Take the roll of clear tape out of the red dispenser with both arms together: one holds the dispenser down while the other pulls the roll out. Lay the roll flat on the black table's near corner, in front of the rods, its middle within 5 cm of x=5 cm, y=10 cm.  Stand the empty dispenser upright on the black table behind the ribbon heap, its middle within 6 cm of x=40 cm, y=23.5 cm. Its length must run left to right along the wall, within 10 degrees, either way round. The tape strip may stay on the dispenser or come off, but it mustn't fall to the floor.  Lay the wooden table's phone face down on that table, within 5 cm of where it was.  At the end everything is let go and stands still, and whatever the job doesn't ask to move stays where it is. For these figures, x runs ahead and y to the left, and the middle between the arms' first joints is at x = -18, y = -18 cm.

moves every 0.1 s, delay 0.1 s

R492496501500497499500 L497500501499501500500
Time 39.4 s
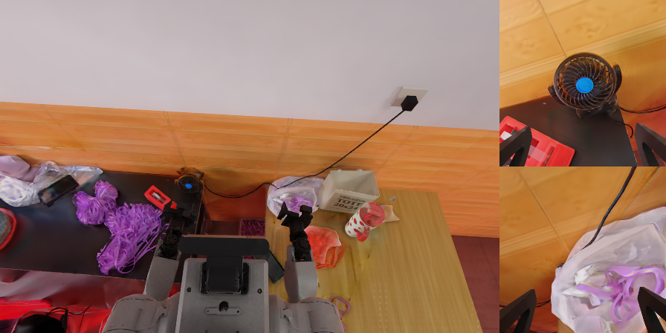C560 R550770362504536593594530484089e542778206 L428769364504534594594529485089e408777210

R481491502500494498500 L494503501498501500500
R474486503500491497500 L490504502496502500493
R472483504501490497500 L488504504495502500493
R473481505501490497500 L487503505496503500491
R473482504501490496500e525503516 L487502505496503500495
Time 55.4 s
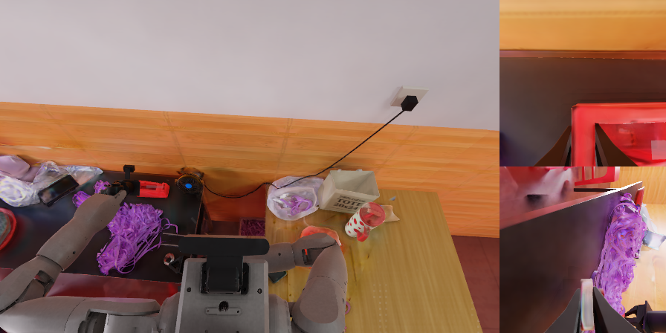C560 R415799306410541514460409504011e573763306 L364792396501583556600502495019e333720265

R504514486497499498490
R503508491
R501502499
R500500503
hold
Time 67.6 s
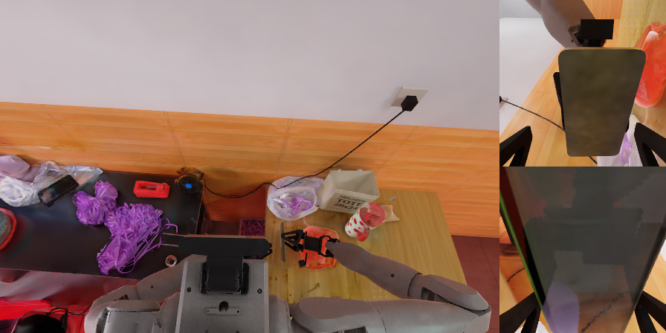C560 R534779328403510523490401500078e643702255 L524775317599490511511599499089e377773255

R499498501
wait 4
L507504501500502500500
L513508502499504500500
L512506502500503500500
L512499503
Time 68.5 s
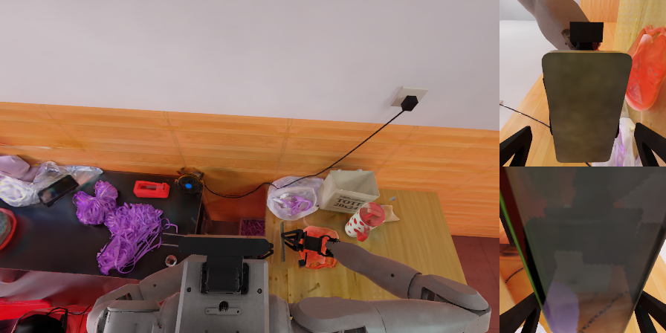C560 R534778328403509523490400500078e643702255 L526778317599491509509600498089e379774257

L512497501
L512499501500501500500
L511499501
L508499502
L507499501
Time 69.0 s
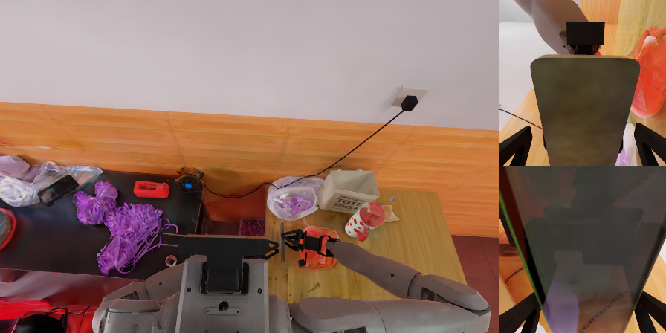C560 R534778328403509523491400500078e643702255 L531778317599490508510600499089e384776258

L508499500
L508498501
L507498501
L504499501500500500477
L502500500500501500477
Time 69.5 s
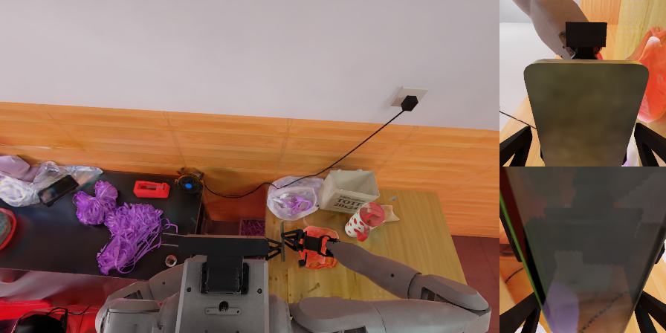C560 R534778328403509523491400500078e643702255 L534777318599491508510600499084e386777259

L501499500500501499487
L501499500500500499487
L500499500499500500487
hold
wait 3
R500500499500500500514
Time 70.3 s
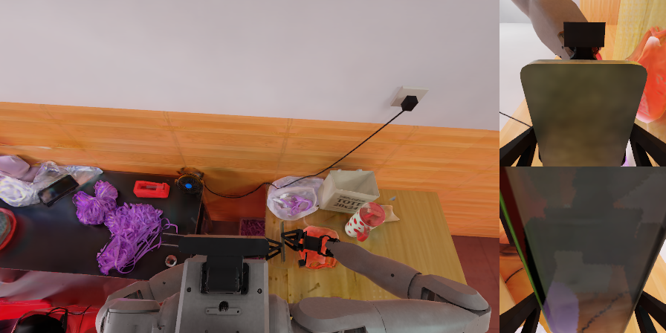C560 R534778328403509523491400500078e643702255 L534777318599491507510600499079e386777259

R501500500501500500513
R500500500501500500510
hold
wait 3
R509500498
R518500496
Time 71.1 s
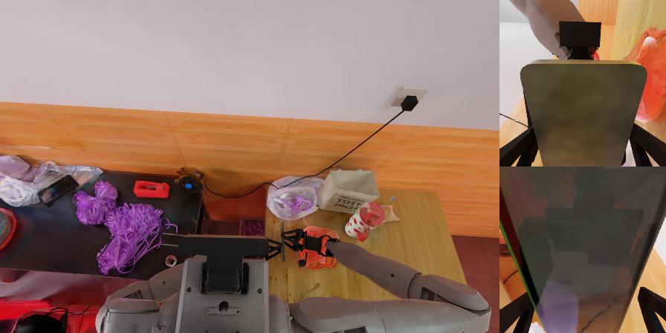C560 R534777328403508523491400500090e643702254 L534778318599491507509600498079e386777260

R526497494499500498500 L500503500502501506490
R531495492499501495500 L499509501502501513490
R532487488500502490500 L497510503503501516490
R531483484500502485500 L495504504504502515490
R524483486500502488500 L496500504503501511490
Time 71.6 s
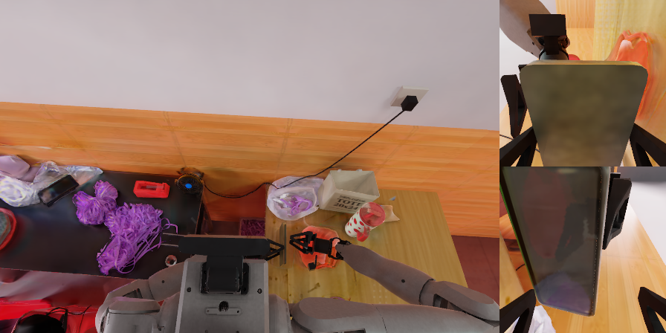C560 R544774324404515523484401500090e644692248 L535782316599509505491600500079e386776262

R525481487501502487500 L498499503503501510490
R526481485501502484500 L498503501502502513490
R522480485501501486500 L498502502502502511490
R527479485500502485500e493452473 L499499501503502510490
R527481485500502485500 L498502501503501513490
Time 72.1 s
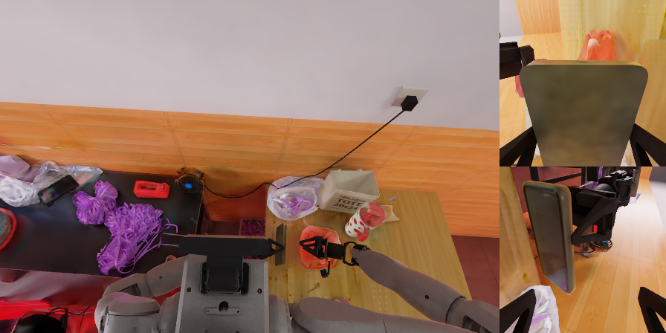C560 R554765317410536526463407499090e644672235 L533786317595531503469595505079e384775267

R520487487500502490500 L499500501502501508490
R517493488499502492500 L502495501502501504490
R516492489499501490500 L500501498502502510490
R517486486499501488500 L499505498503502517490
R515490491500501492500 L500502498504502517490
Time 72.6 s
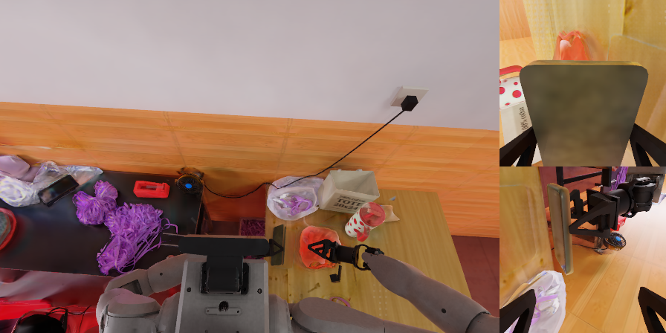C560 R562758311419552527446416501090e640657225 L531791317584555503445583510079e386775273

R510497497500501497500 L502499497504502516490
R503502500 L501501497504503517490
L500502497504503518490
R502501500 L501502497504502518490
R502501500 L502502495504502517490
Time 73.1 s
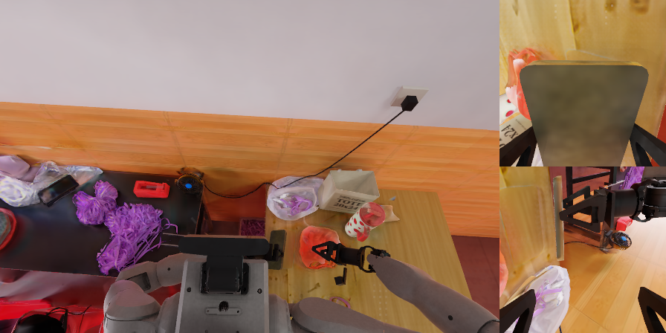C560 R564756310421554528443418501090e638651222 L529795314563578504423561517079e394776280

L502502494504502517490
L501504495503502517490
L501505495503503518490
L501505495504503518490
L501504496504502518490
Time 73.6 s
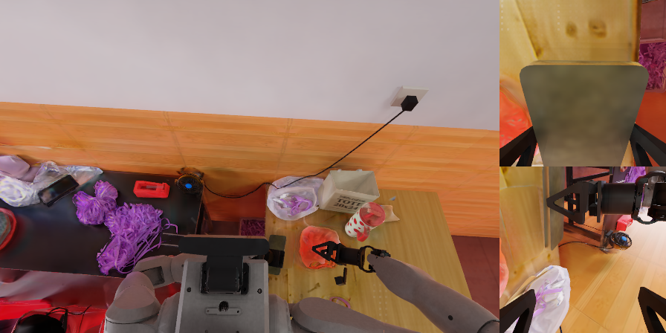C560 R564757310421555528443418501090e638651222 L528799310533594506408531524079e406777288

L501505496504502518490
L500511496503502517490e523490531
L501515497503501515490e518486536
L499517504503501509490e508486531
L500516509503500503490
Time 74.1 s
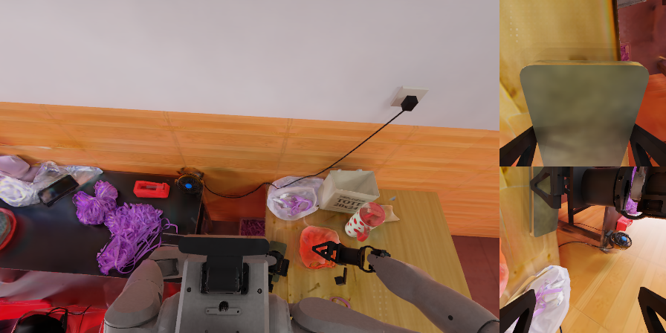C560 R564757310421555528443418501090e638651222 L527806305506599510404503529079e417775297

L500511508
L496511503e496490517
L497507502e497490517
L497502505
L496502507501498502514
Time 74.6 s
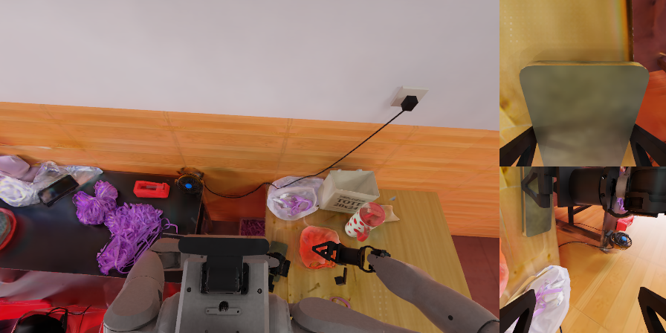C560 R564757310421555528443418501090e638651222 L529810306506599512405503530079e418771304

L496502502501499502511
L497502502500499501509
L498501501
L498502500
L498501500
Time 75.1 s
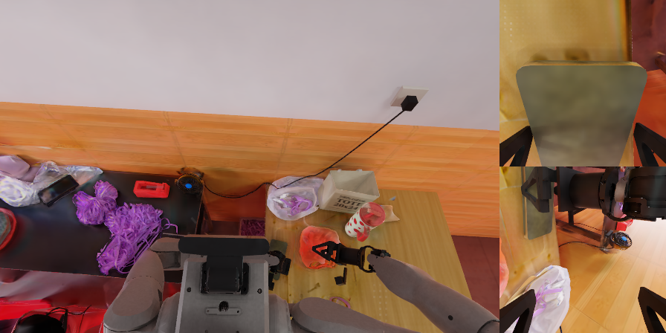C560 R564757310421555528443418501090e638651222 L528810307506599512404502528088e418771305

hold
L499485501
L498472501500500498500
L500470501501500497500e497482527
L498474504501500496500e491477532
L495478509502501495500e487476530
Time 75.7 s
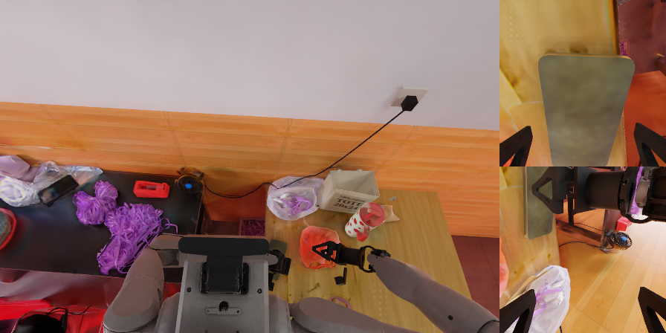C560 R564757310421555528443418501090e638651222 L527802306507599511404504528088e417769308

L493480510502500495500
L494484506501500496500
L496489501499500497500e491486515
L498491499499500497500e492483518
L498490505501501498500
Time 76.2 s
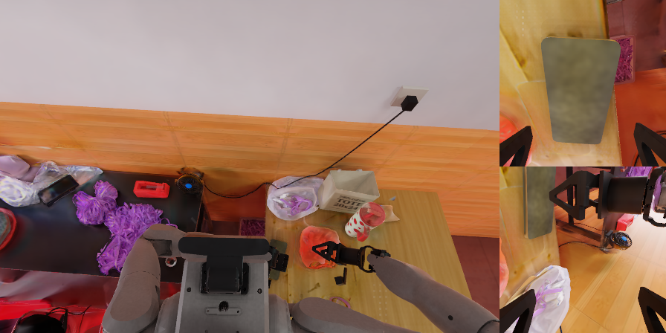C560 R564757310421555528443418501090e638651222 L525795307514598511404510528088e412762316

L499488509502500497500
L498492503500500497500
L498493501e493487512
L498496500500500498500e496486514
L500495504
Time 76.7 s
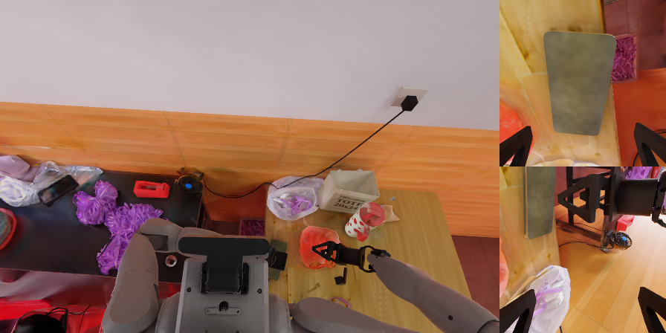C560 R564757310421555528443418501090e638651222 L524792308517598511405514528088e409757321

L501495506
hold
hold
hold
hold
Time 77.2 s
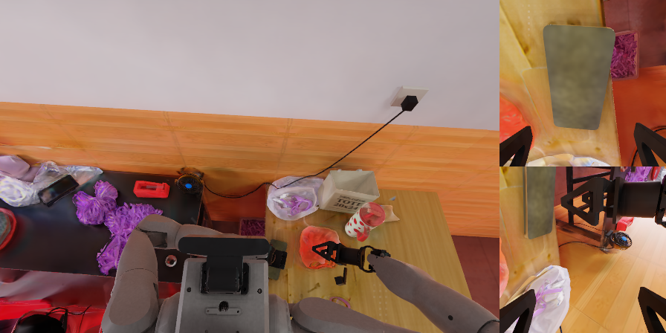C560 R564757310421555528443418501090e638651222 L524790310519597512405515528088e408755323

hold
hold
hold
hold
hold
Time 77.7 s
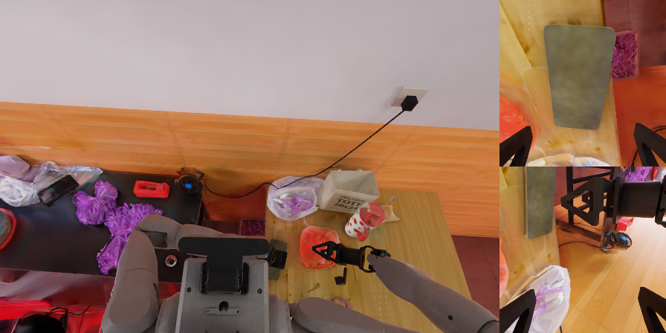C560 R564757310421555528443418501090e638651222 L524790310519597512405515528088e408755323

hold
hold
hold
hold
hold
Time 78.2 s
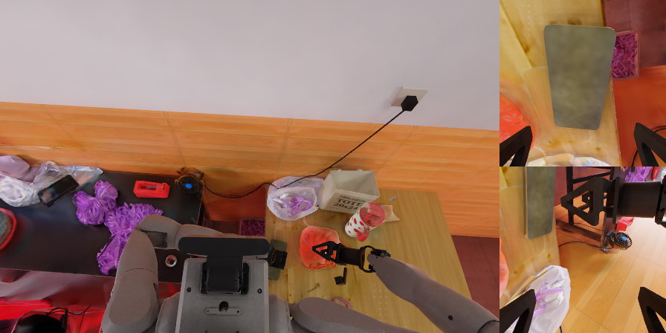C560 R564757310421555528443418501090e638651222 L524790310519597512405515528088e408755323

done
